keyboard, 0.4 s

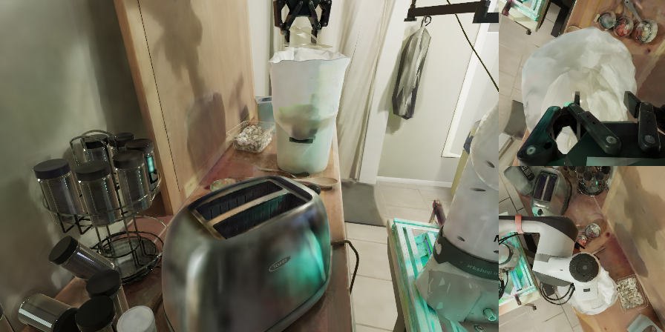R 129 41 805, -1 100 0, -98 -1 -21, 67. Camera 406, -1 43 90, 100 3 0

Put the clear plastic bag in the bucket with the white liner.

> d21 f2 w27 x40
